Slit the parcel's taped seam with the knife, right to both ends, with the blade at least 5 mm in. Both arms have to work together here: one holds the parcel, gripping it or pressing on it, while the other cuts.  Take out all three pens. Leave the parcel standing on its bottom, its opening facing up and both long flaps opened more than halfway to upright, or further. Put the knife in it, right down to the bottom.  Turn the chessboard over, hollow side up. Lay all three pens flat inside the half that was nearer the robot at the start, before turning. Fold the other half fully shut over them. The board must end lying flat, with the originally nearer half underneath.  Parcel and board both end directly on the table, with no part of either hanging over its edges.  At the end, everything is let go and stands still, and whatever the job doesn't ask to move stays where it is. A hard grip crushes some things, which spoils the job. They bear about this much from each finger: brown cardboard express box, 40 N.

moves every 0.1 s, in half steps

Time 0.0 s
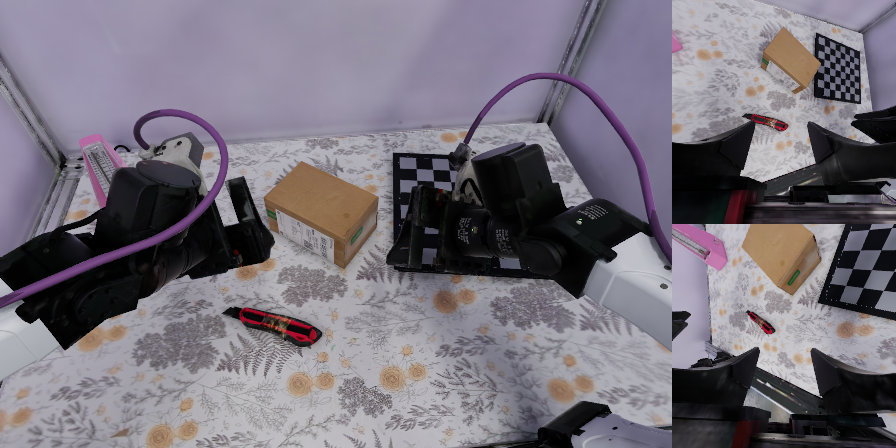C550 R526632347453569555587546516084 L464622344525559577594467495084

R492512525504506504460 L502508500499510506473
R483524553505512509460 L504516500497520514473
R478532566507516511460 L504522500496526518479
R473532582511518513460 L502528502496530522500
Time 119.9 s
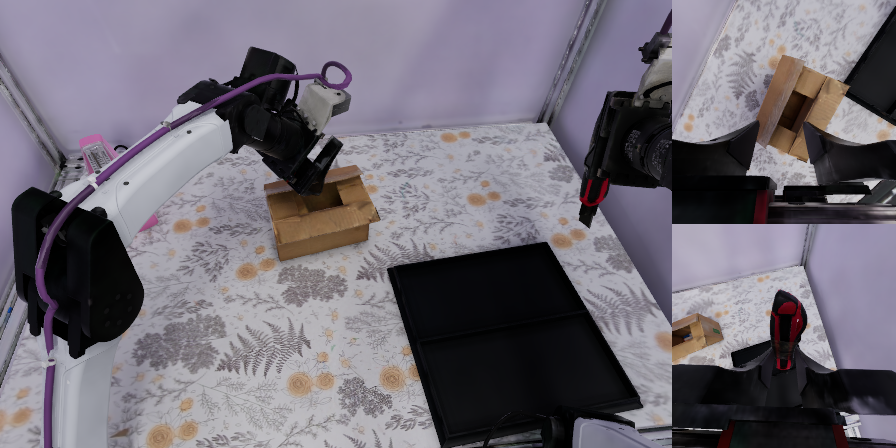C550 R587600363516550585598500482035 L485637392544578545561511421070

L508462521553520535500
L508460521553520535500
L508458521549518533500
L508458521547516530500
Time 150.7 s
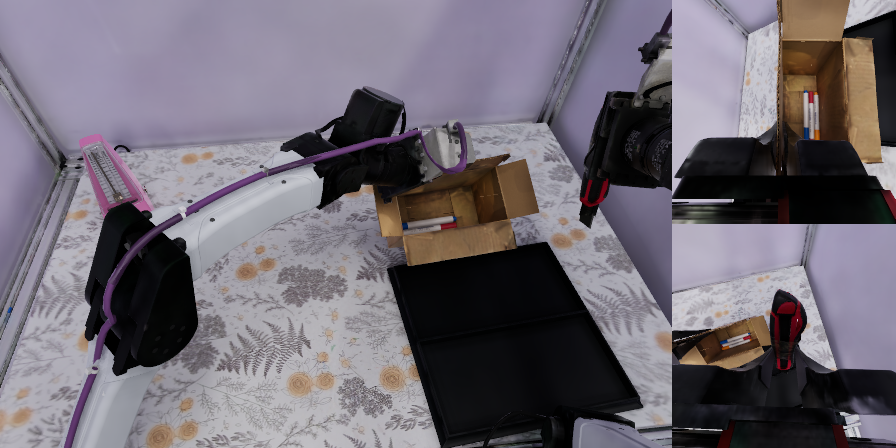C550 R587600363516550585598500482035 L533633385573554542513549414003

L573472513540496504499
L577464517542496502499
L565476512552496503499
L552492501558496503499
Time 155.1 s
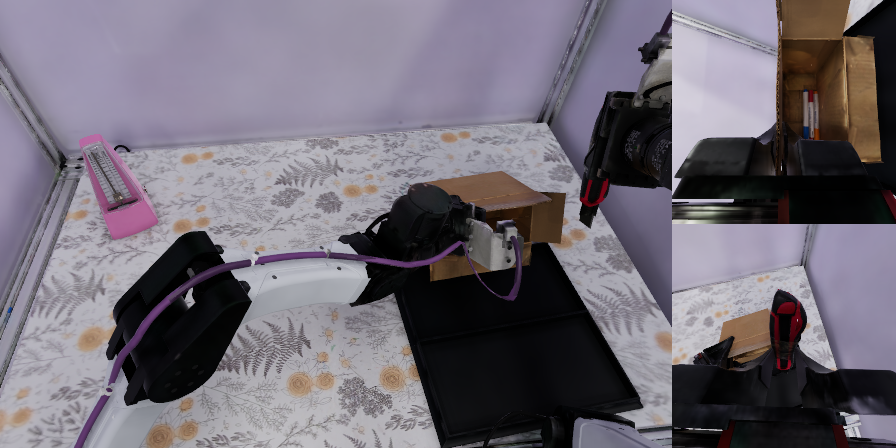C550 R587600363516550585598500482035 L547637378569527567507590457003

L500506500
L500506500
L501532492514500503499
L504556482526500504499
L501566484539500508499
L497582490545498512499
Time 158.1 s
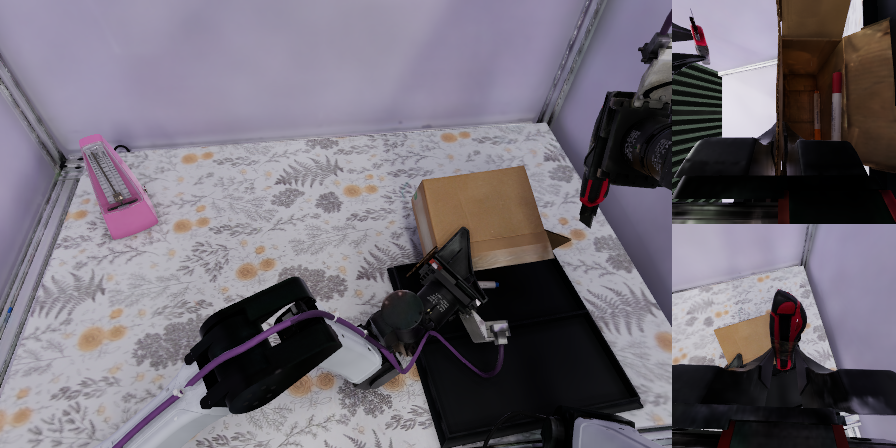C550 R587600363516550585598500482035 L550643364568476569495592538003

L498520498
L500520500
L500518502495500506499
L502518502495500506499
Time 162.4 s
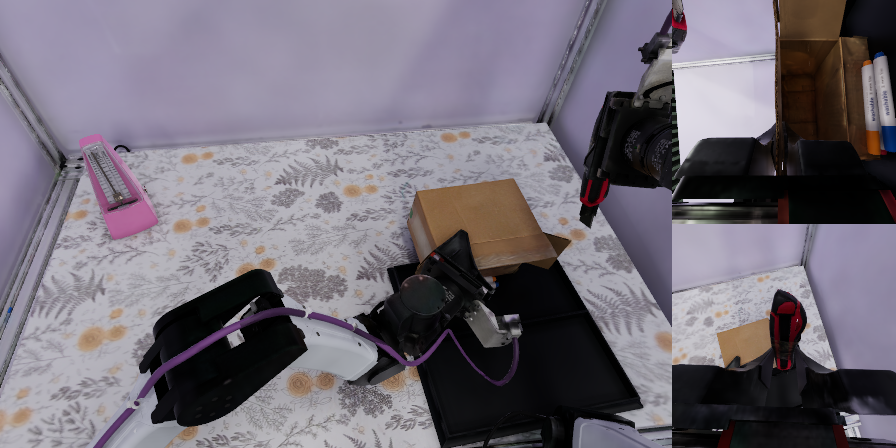C550 R587600363516550585598500482035 L549642362567501574491599507003

L510426499511506487498
L510426499513506487499
L510426499513506487498
L510426499513506487498
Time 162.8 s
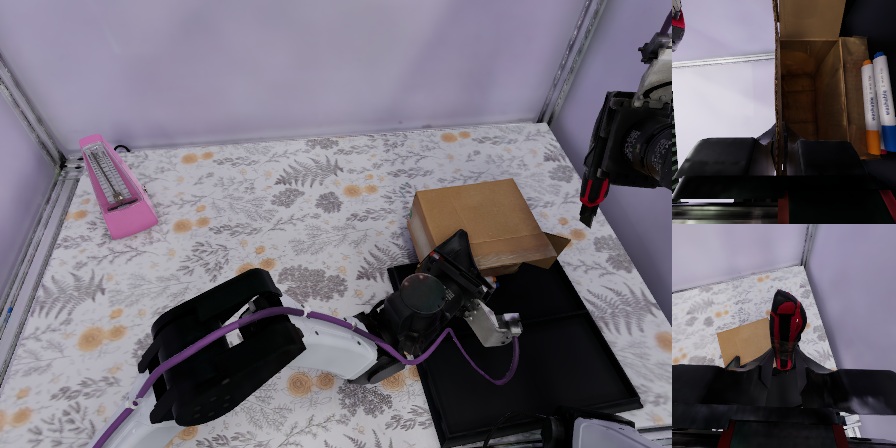C550 R587600363516550585598500482035 L548642362567502574491599506003

L510428497513506487498
L508432497513504485498
L506436499513502485499
L500440500511500485499
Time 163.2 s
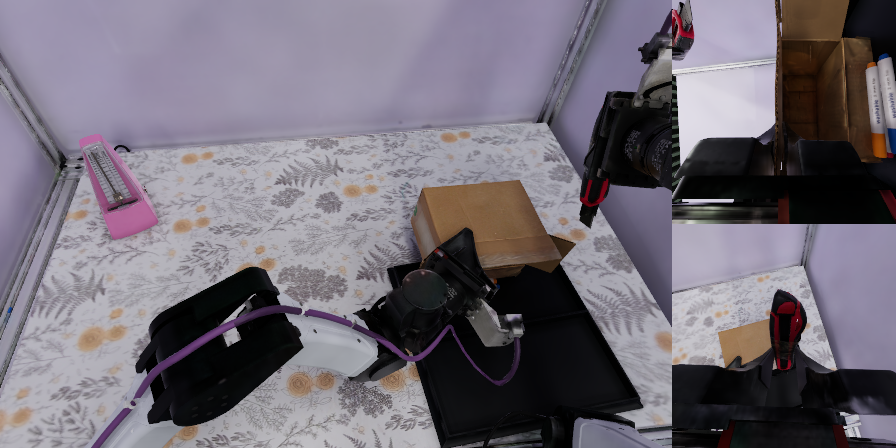C550 R587600363516550585598500482034 L550640362570501572490599508003

L498444502510498483499
L494452501507496485499
L494460501505496486499
L494472501505496488499
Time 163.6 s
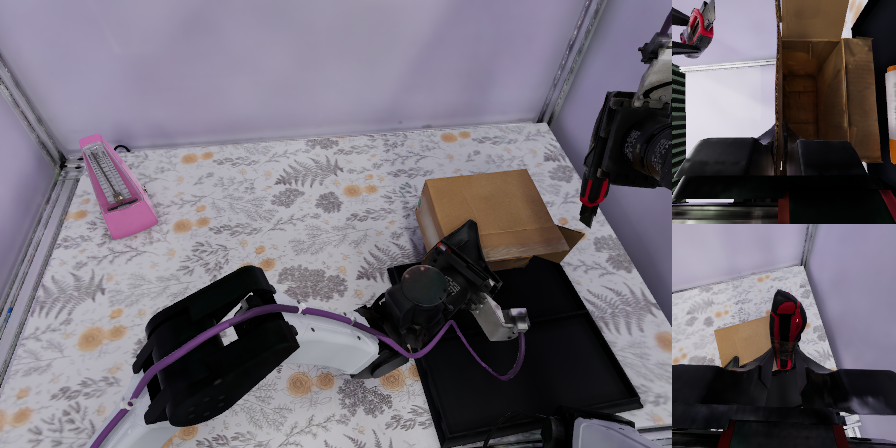C550 R587600363516550585598500482034 L551635362570496572495599511003

L496484502503498492499
L496496502
L498504502
L498508502
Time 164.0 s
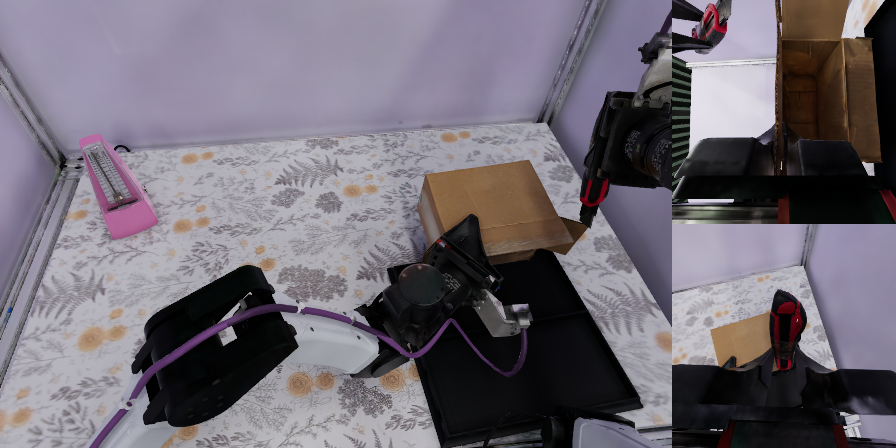C550 R587600363516550585598500482034 L550632362569492572498599512003

L498510502
L500510502
L500510500
L500510500
L500510500
L500510500
L500510500
L504522476492500501499
L508534451484500501499
L508552455482500500499
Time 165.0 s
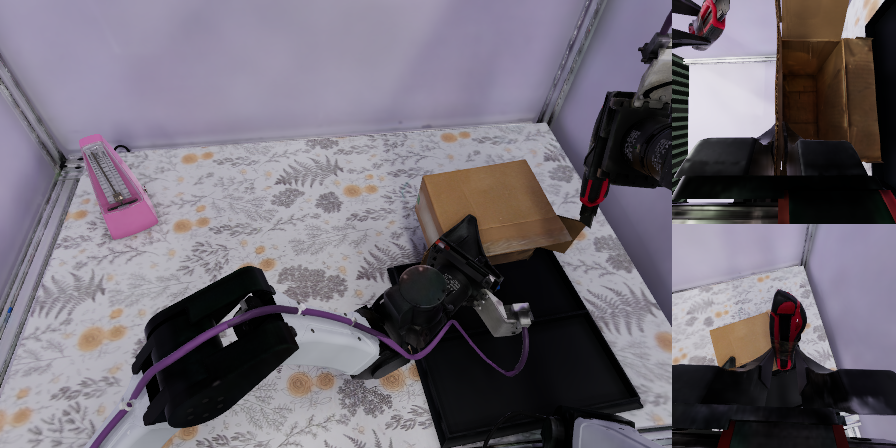C550 R587600363516550585598500482034 L550632362568493573499599511003

L505570462482502500499
L502560480486502503499
L495554493490500503499
L489550513490498505499
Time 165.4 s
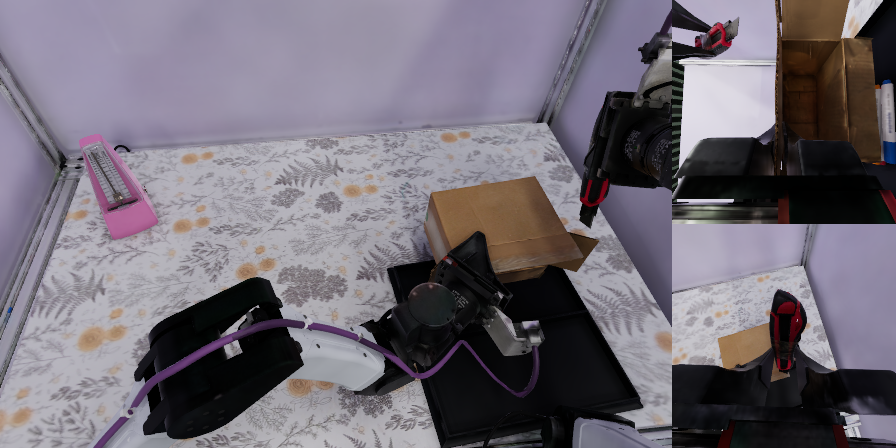C550 R587600363516550585598500482034 L552635356569495572501600506003

L488548525488498505499
L487548535485500507499
L486548545485500507499
L490544545485500507499
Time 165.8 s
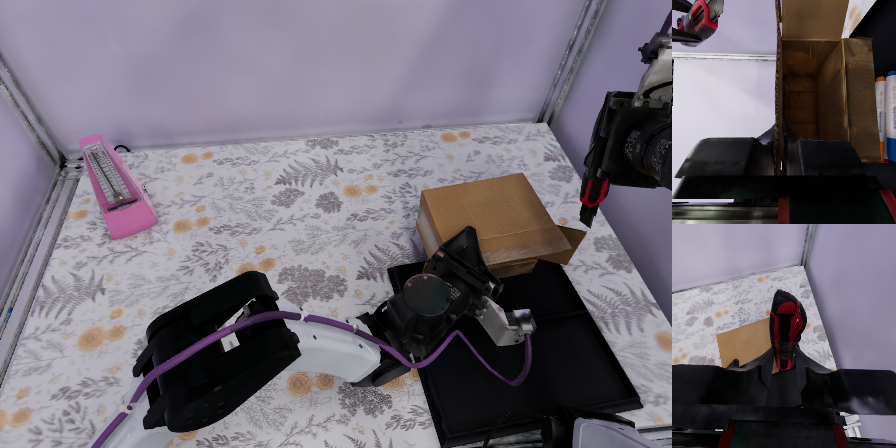C550 R587600363516550585598500482034 L549637361567497574501600503003

L496538542486502505499
L503534538486504505499
L505534539486506505499
L504536541486506505499
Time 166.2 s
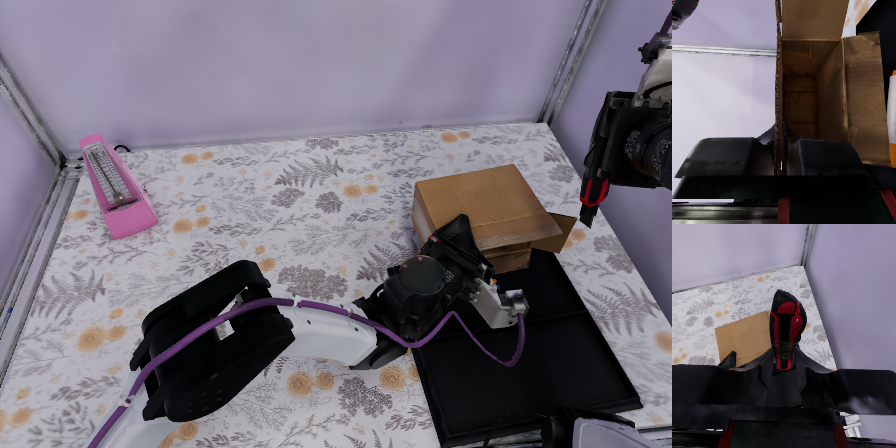C550 R587600363516550585598500482034 L548636366567499574502600499003

L502538542486506505499
L502530544480506504499
L502522544474506504499
L504500545462506503499
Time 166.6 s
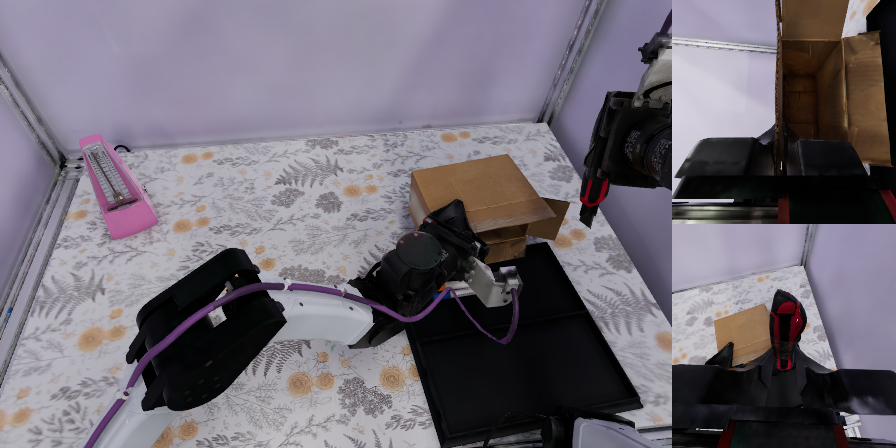C550 R587600363516550585598500482034 L547635374567504574503600492003

L502474542452508500499
L502472526458506498499
L469476513463502493499
L440498503465498491499
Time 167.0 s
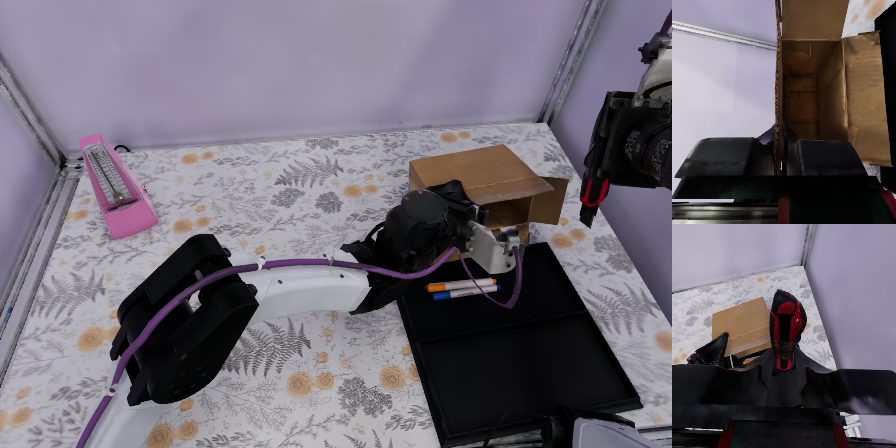C550 R587600363516550585598500482034 L547630379567513573505597478003

L422526501461496490499
R476502504500490502490 L405546506459494492499
R451506510500480502490 L401550507459494490499
R433508512500472504490 L403546503459494488499
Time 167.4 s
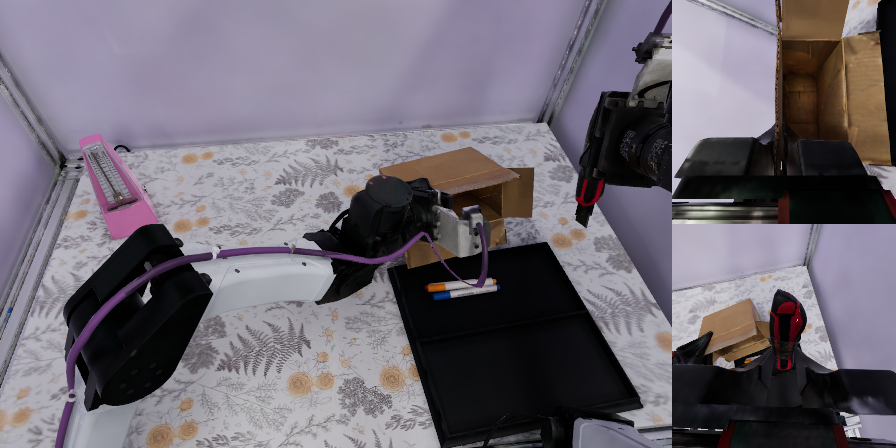C550 R584600364512550586599500486034 L532631381565521574513592462003

R418510515499466506490 L406540500459494486499
R420514517499464506490 L410534498461494484499
R420516519499464506490 L412536496461494486499
R418518521499464506490 L410542496459494486499
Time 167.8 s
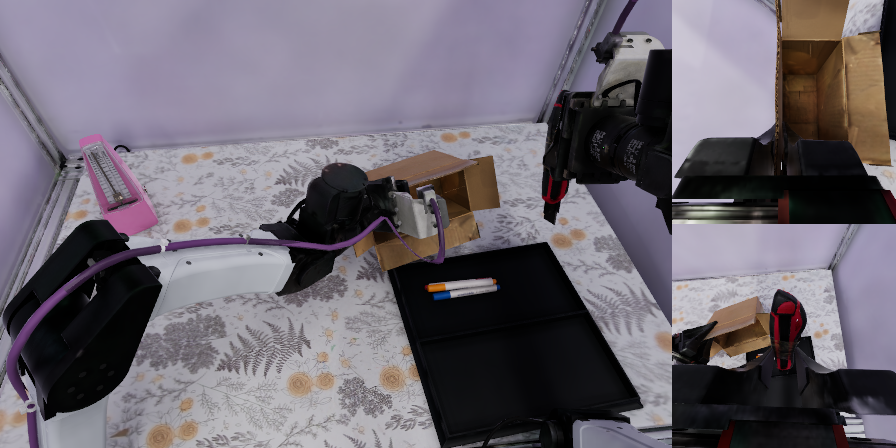C550 R573601365498550587600503500034 L519631383562525574522585452003

R416518521499464506490 L408546496459494486499
R418516519502462504490 L408550494459494488499
R418516519502462504490 L408550492457496488499
R418516519502462504490 L410550492457496488499
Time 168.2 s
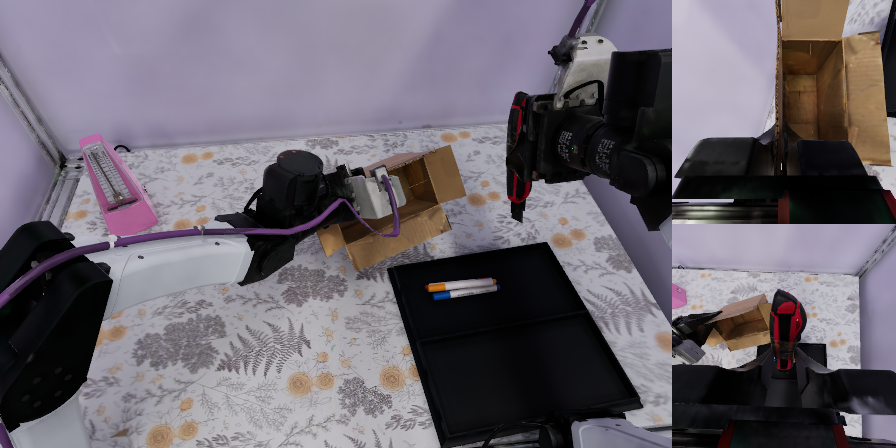C550 R560603368480550584598506519034 L502633385560532574533574441003

R416514519502462504490 L413552488457496486499
R414514518502462504490 L411554488455496486499
R414512518501462506490 L411556484455496486499
R416510519503462506490 L413556484455496488499
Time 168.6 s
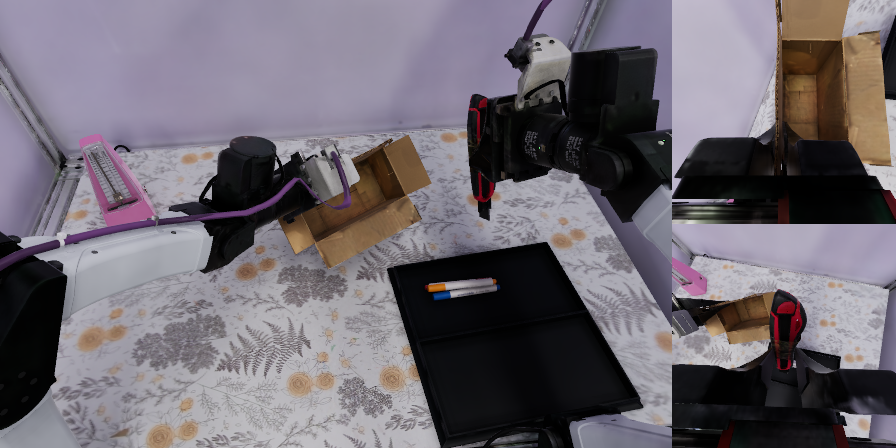C550 R548605371465550579593509535034 L487634387558538572542562434003

R416508517503460506490 L413556482455496486499
R414504516505460507490 L415558480453498486499
R412500514505460507490 L418560479453498486499
R412496516507460507490 L416560478451498486499
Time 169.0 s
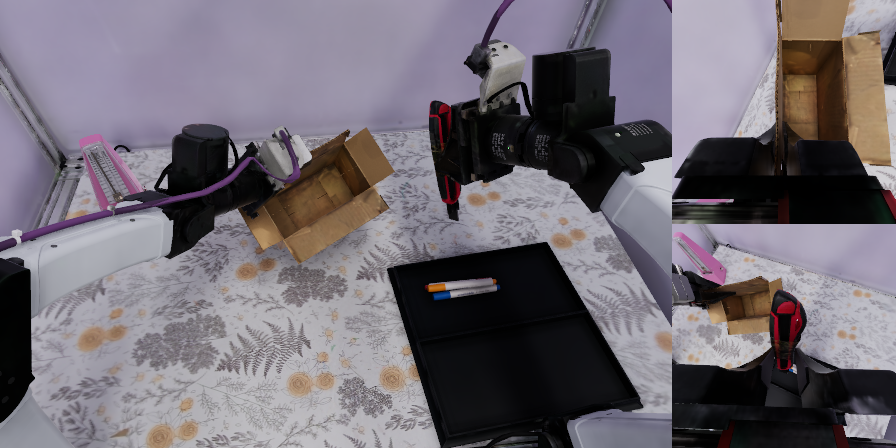C550 R536609373451550571585512551034 L472636389556544570551549429003

R412490516507460507490 L418558477451498486499
R412484518509460509490 L422554477451500484499
R410482516511458509490 L424544479453498482499
R408484514511458509490 L425532483456498480499
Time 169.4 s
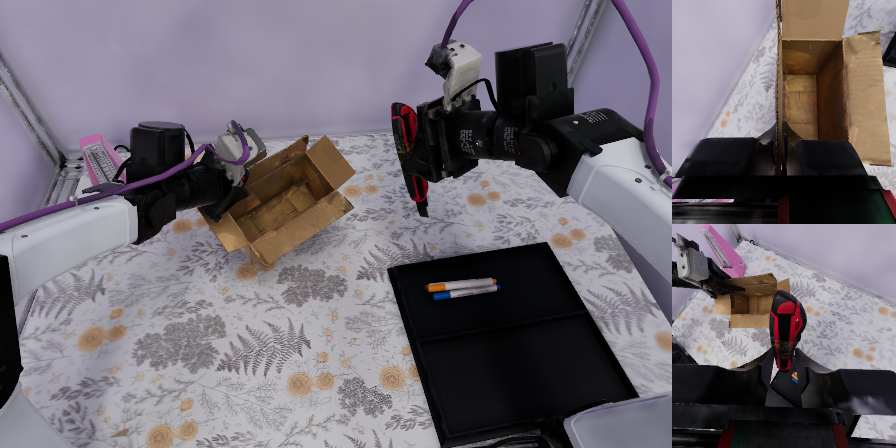C550 R525610376440549563577514563034 L458641389555552566557534425003

R413486512509458509490 L433526486460500480499
R406486514509456511490 L435530484458500480499
R402486513509454511490 L437542482456500480499
R413486510509458509490 L454552480457502482499
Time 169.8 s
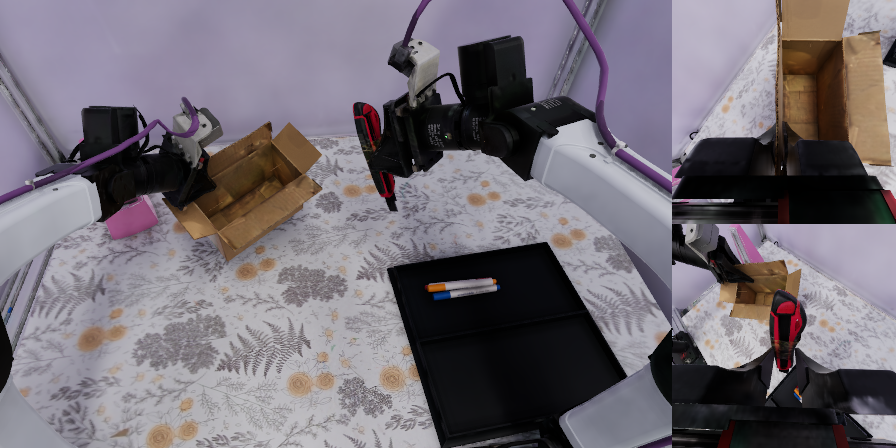C550 R511611379426546550562516577034 L443638391555554564564521426003

R409488506507456509490 L462568478457504482499
R407488506507454511490 L468578477457504482499
R417486505507460511490 L478572480463504485499
R415492502505458510490 L490572481471506487499
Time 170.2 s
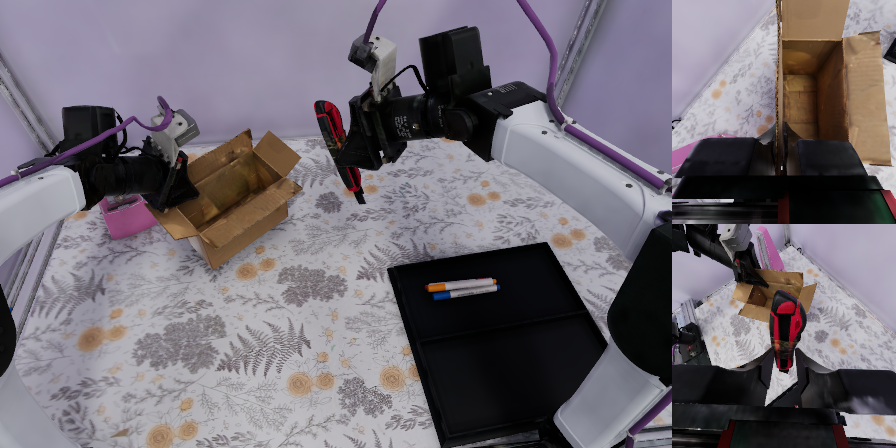C550 R498612382417543537547516587034 L435644390555559559567510427003

R420494499505458509490 L504568480477508490499
R422490499505458509490 L514564481481510490499
R442494493503468506490 L514560481483508490499
R455500486500472504490 L512560481485508491499
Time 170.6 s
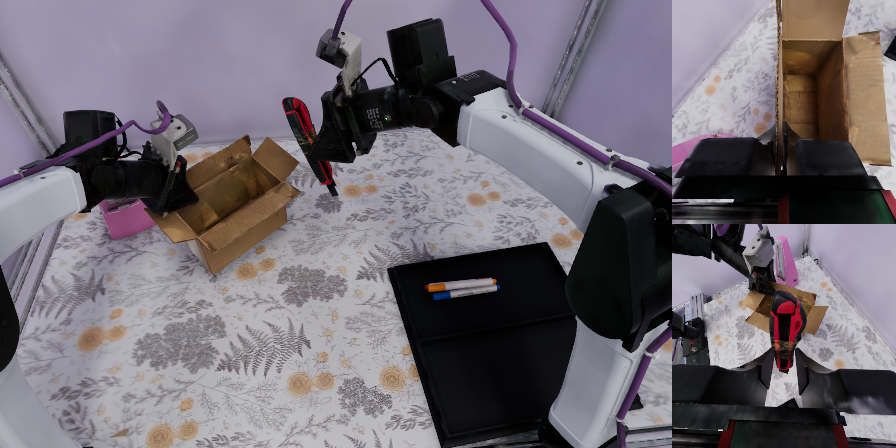C550 R488612384412539525533515593034 L435646390556560557567507426003

R463500485498474504490 L512558481485508493499
R461498488498476504490 L512562479485508493499
R463502487498476504490 L512564477483506492499
R469506483496478502490 L512564477483506492499
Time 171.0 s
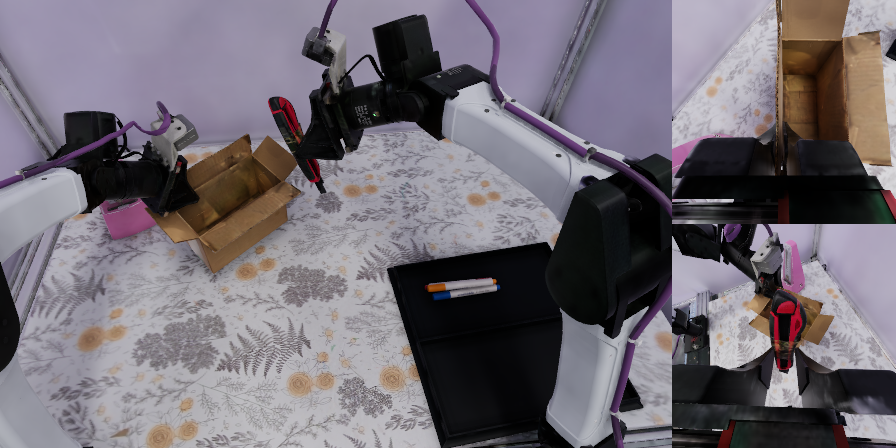C550 R483611385409537519526514596034 L435647391556559558567508426003

R473506484496480502490 L512564477483508492499
R475502484496482502490 L512562477483508492499
R477502484496482502490 L512564477481508492499
R477504484496482502490 L510564475481506492499
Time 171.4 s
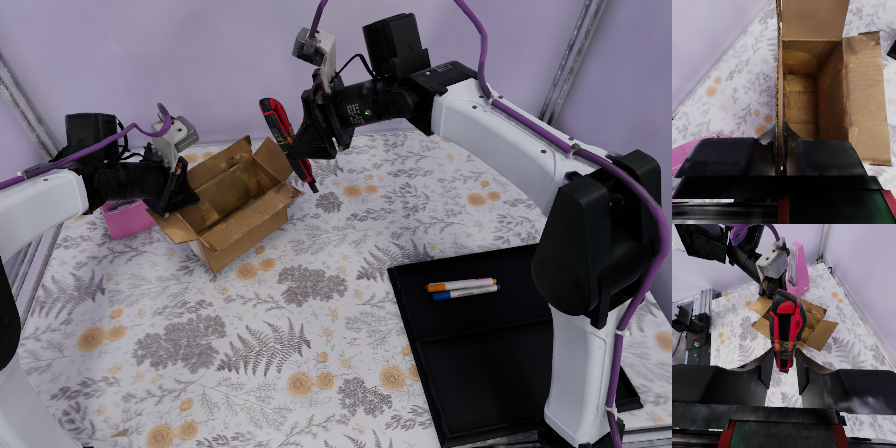C550 R480611386408537515521514597034 L435647391557559558567508426003

R481504484496486502490 L512562475481506492499
R487506483494488501490 L510560475483506492499
R492504481494490499490 L510558475483506492499
R494502481494490499490 L510558475483506492499
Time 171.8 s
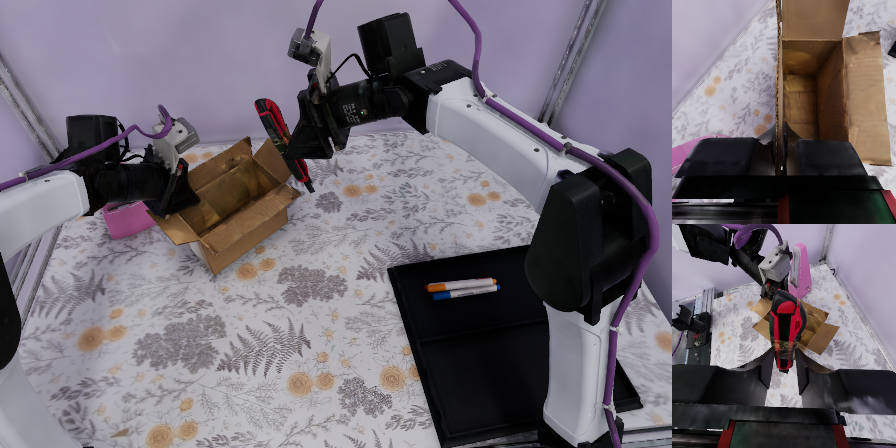C550 R478612386408537513519514597034 L435648391557559557567508426003

R495502484494490499490 L510556475483506492499
R495504484496492502490 L510550477483506492499
R495504486496492502490 L507534485488504495499
R497504488496494500490 L503516488492504497499
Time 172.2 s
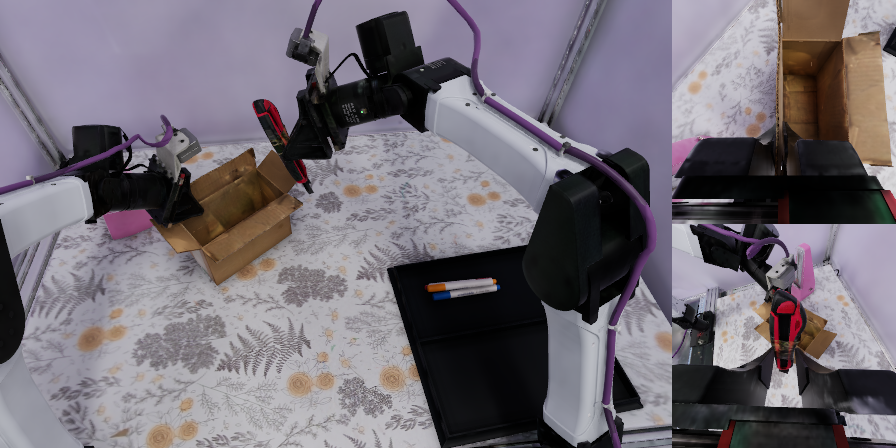C550 R478611384407536510516515598034 L436653389560560554566503424003

R499506492 L503516488492502499499
R500506496 L503516490494502499499
L503514490494500501499
R500496502 L501514490494500501499
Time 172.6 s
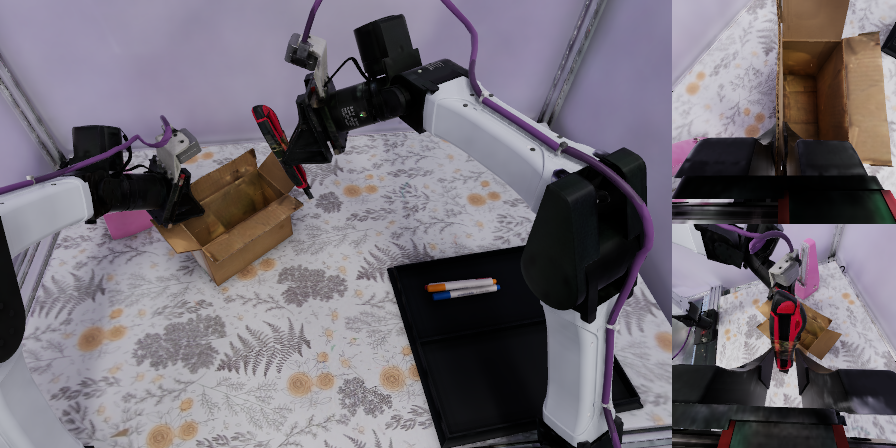C550 R478613383407537507515517597034 L436653389561559553565502424003

R500494502 L501514492494500501499
R500494502 L501514492494500501499
R500496502 L501514492494500501499
L499512492494500501499
L499512492
L499512492
L499510494
L499510494
L498510496
L499510494
L498510496
L496510496
L499510494
L499510494
L499510494
L498510496
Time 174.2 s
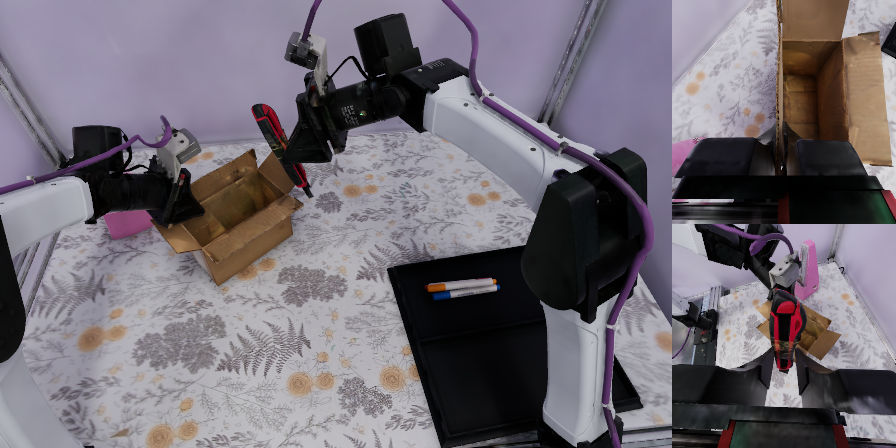C550 R478612383407537508514517598034 L436653389561559553565502424003

L498506496496500502540
L499504494496500502540
L498498498498498502536
L496494500500498502506
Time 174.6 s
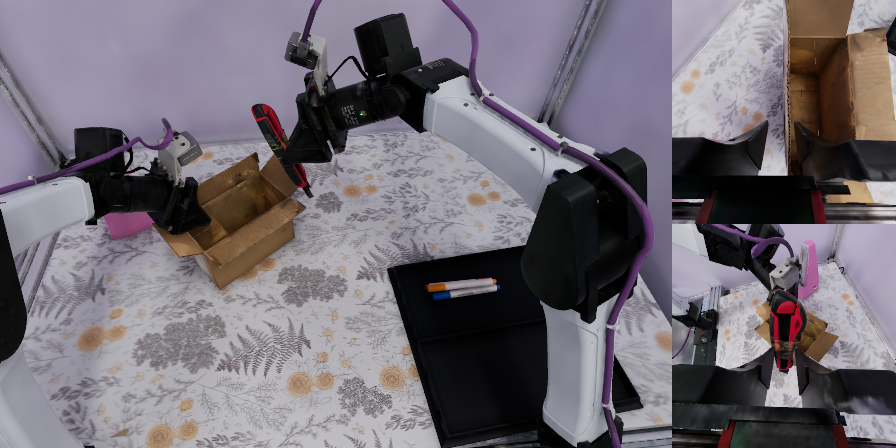C550 R478612383407537508514517598034 L437654388561560552564501423042

L496494502
L496494502
L490468497
L485444493
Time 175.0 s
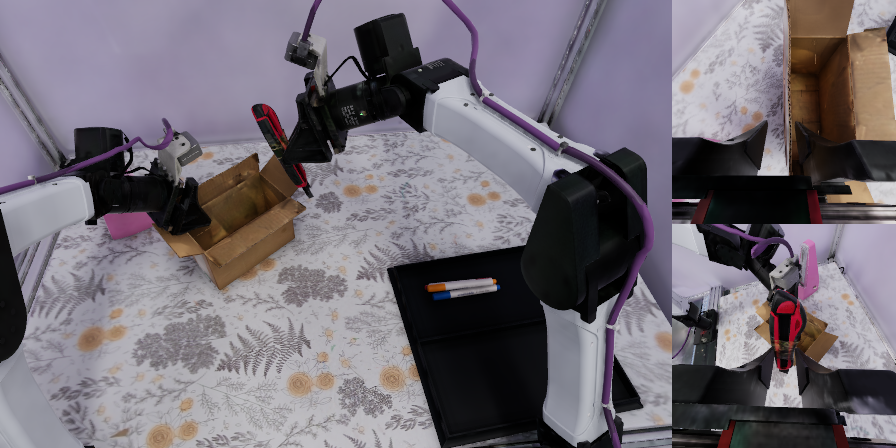C550 R478612383407537508514517598034 L437655388561561550564500423043

L477416488
L473388490
L472386501514496501500
L474360504524498500500
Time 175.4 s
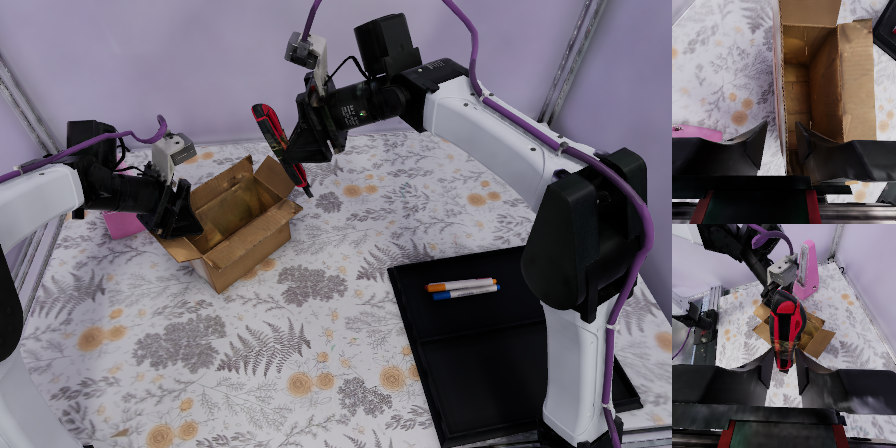C550 R478612383407537508514516598034 L434653381561568542564489424044

L478342504532500501500
L483352513534502501500
L483346511538502499500
R480504502 L505374490544508498500
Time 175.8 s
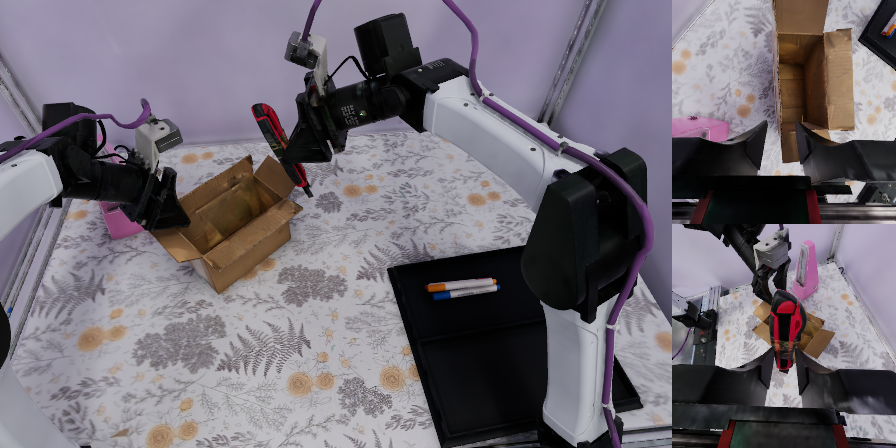C550 R478612383407537508515516598034 L432644378560568542564491424044

R457506504 L523398468548512498500
R437510506 L541414449554518497500
R447514505 L537420473552516499500
R449520507 L542422484556516497500
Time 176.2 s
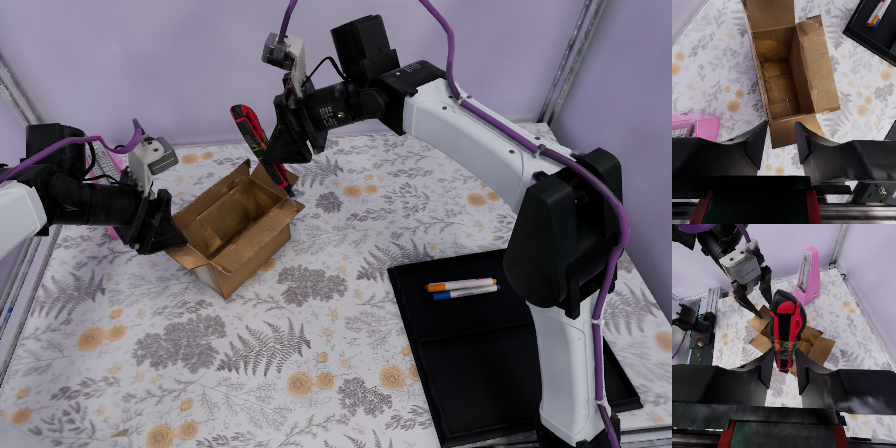C550 R469613383407536507513515598034 L434642367562565544561496421044

R451518512496504500490 L548428484558518497500
R440514517 L553438465558520497500
R453512514 L544428482554518497500
R449516507 L545422488559518495500
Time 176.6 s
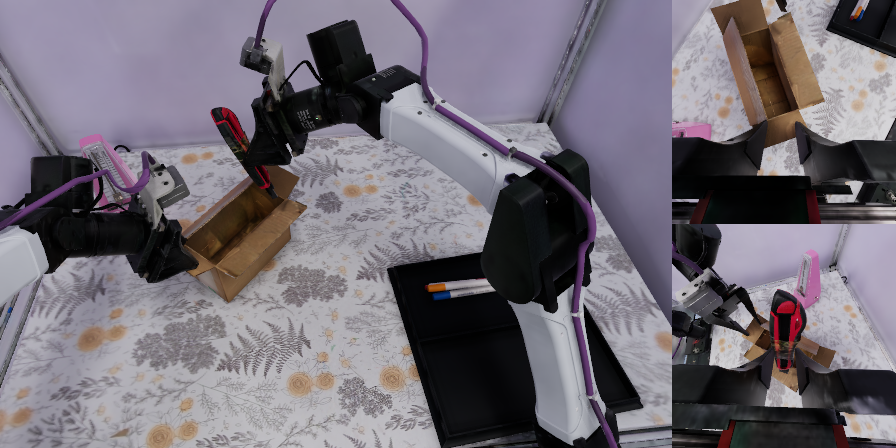C550 R462615384407536507513514598034 L440642357565561546555505416044

R449516509 L547432486557518495500
R439512513 L557444465557520495500
R453514510 L546434482553516495500
R451520506494504499490 L549430488555514495500
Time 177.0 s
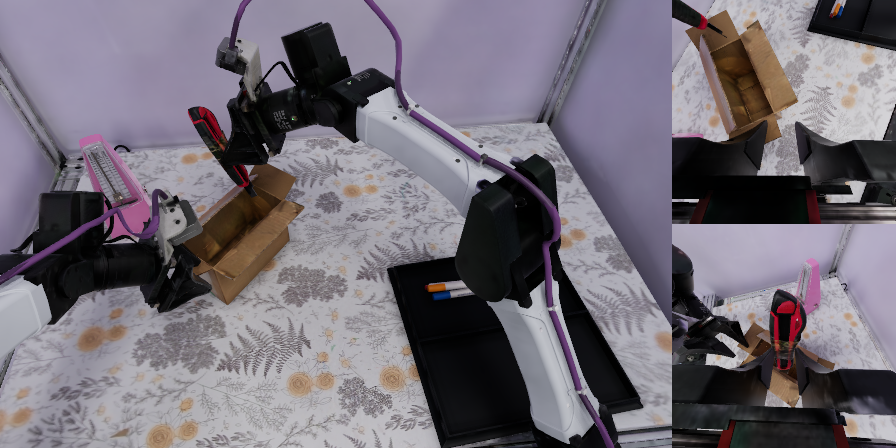C550 R453615385407535507513513598034 L447644348569556546547513413044

R451522506492504497490 L555432493557514493500
R441520509494504497490 L566444478557516493500
R455522506494504497490 L551438493551510493500
R478526496490504495490 L550432501551506493500
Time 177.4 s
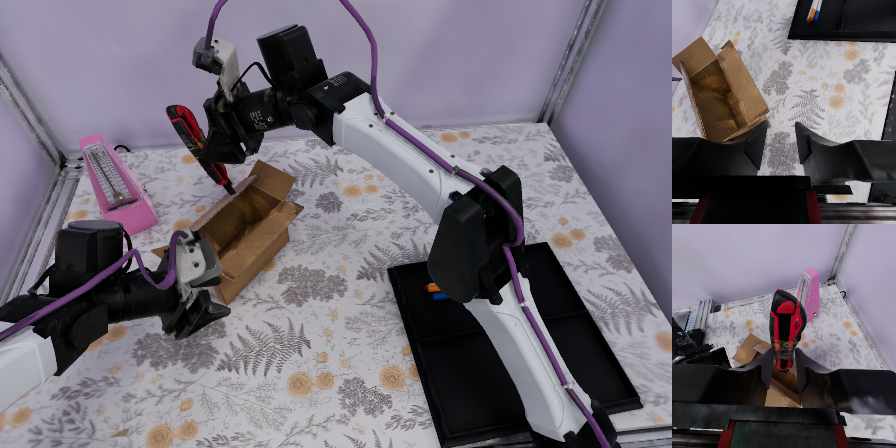C550 R445615387406533508513512598034 L456647340574552544537522410044

R498526496489504493490 L556434505551504491500
R504520500490504495490 L571444492551506491500
R506518501492504495490 L556438501545504488500
R506516503492504495490 L557430511548500484500
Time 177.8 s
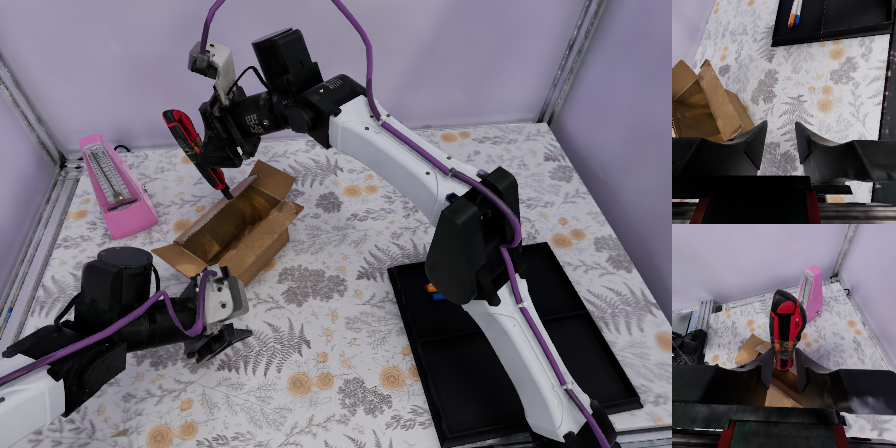C550 R444616386406534508514514598034 L464650333576551541529530409044

R504516502494502495490 L563428514550498482500
R504516500494502495490 L578436501550502480500
R502512502 L564426508544500478500
R502508502 L563418516547496474500
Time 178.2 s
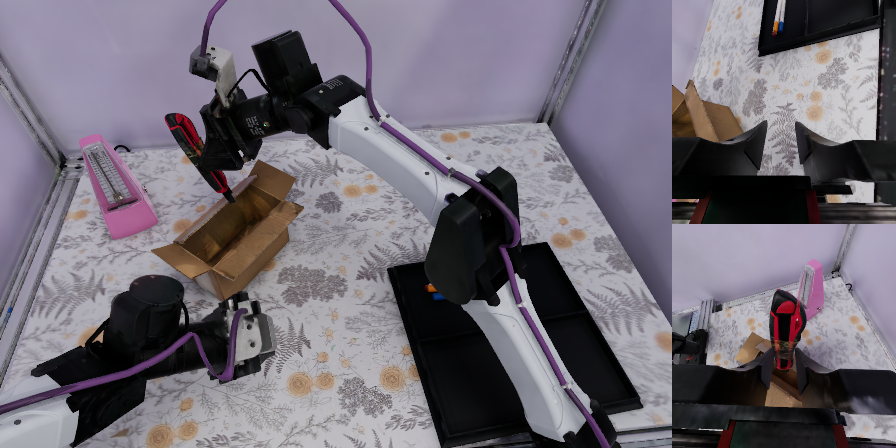C550 R445618386407536508515516598034 L473654328577549540522539410044

R502504502 L569416516547496472500
L586428502547500474500
L570426506539500473500
L569418512541496470500
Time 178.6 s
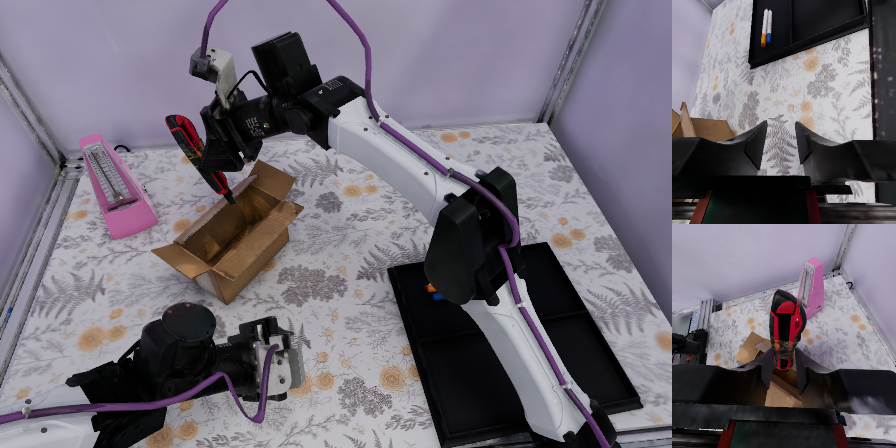C550 R445619386407537508515516598034 L482657323579548538514547413044

L575412511541496466500
L591420498543500466500
L576418501537500465500
L576410507538498461500
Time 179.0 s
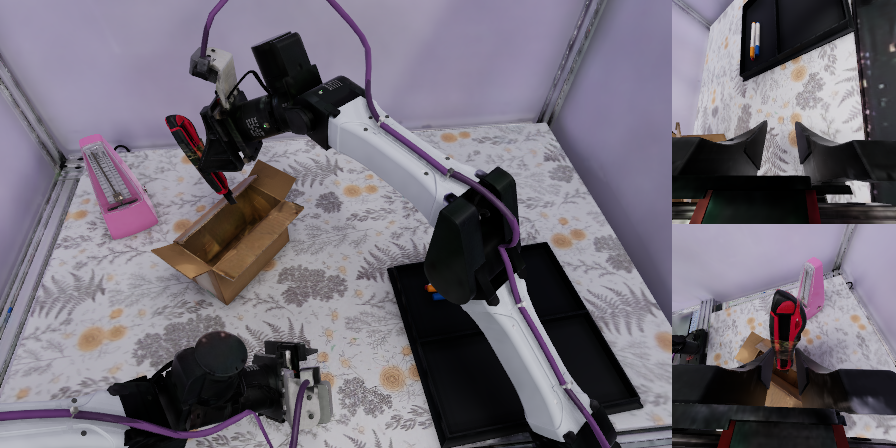C550 R445619386407537508515516598034 L490661317580547537508554416044

L584402504540500457500
L599408491540504457500
L583406495534502459500
L586396502534500455500
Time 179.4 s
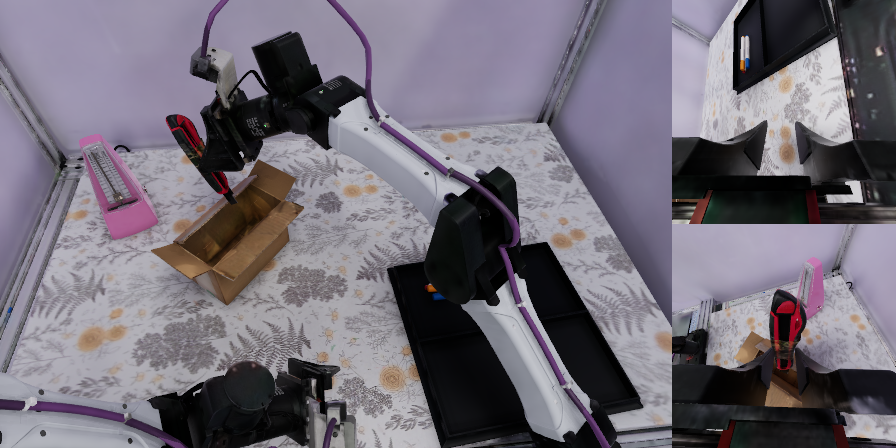C550 R445619386407537508515516597034 L498665312581546536501560420044

L596386503535500451500
L607392494534504453500
R498496500 L595386496528502452500
R498496500 L573370515525496448500
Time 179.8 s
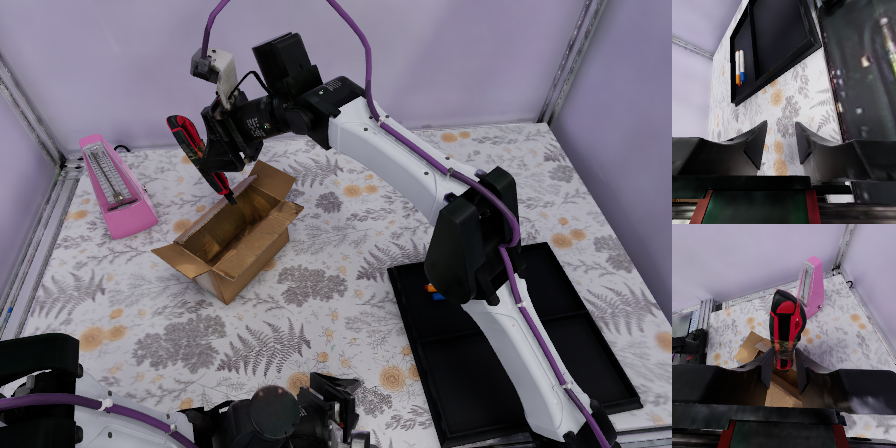C550 R445619386407537508515516597034 L505669308583545534495566425044

R498494500 L556364525519494447500
R498496500 L554372521517494449500
R498496500 L567384510516498453500
R498496500 L580390501518500453500
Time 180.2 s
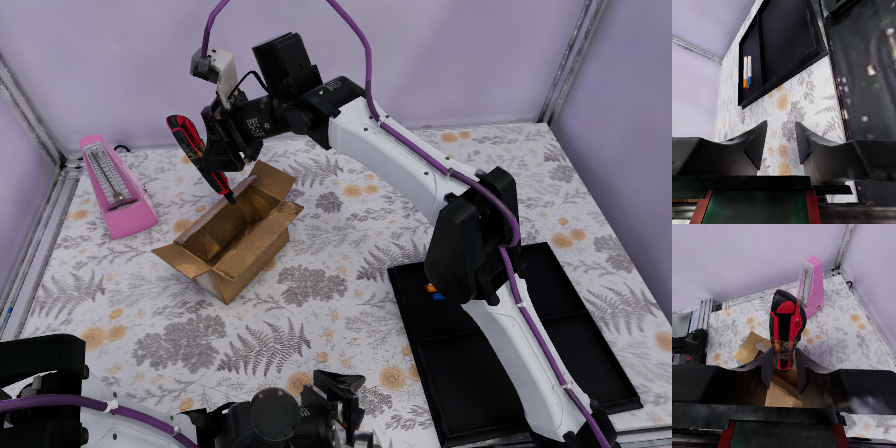C550 R445619386407537508515516597034 L507666309584540537498569428044

R498496500 L585394498518502455500
R498496500 L579394497518502455500
R498496500 L572388502516500453500
R498496500 L568386506516498451500
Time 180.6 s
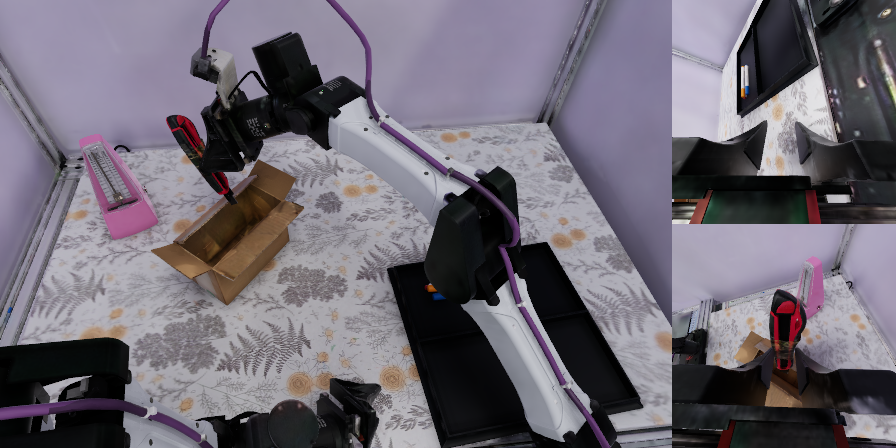C550 R445619386407537508515516597034 L513668306585540535495572431044

L566388506514498453500
L564388504512498453500
L562386504512498453500
L562388504510500453500
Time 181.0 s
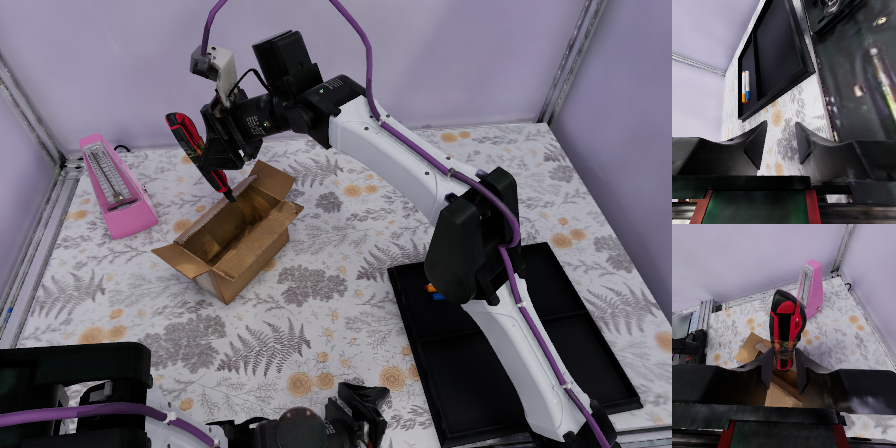C550 R445618386407536509515516598034 L515668305586538535494574433044

L558388507510498455500
R500504500 L551388509508498455500
R500504500 L549386508508498455500
L547388508506496454500
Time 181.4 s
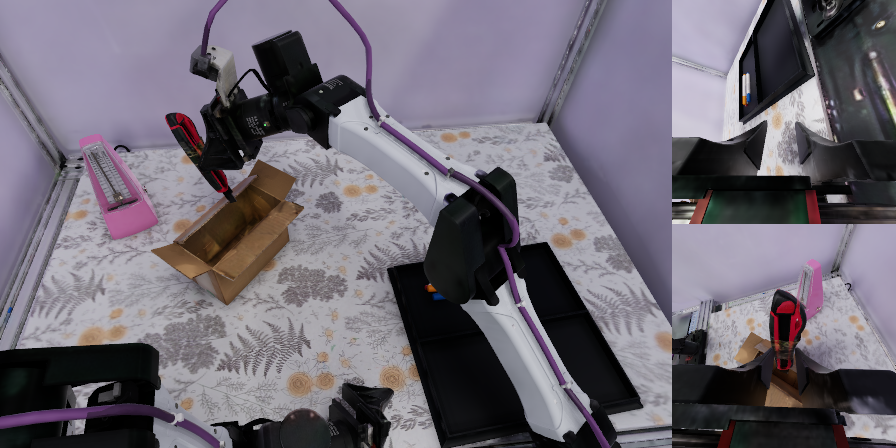C550 R445618386407536509515516598034 L516668305586537534494575434044

L545390508506496454500
L545390510506496454500
L541396510506498456500
L530414507503498464500
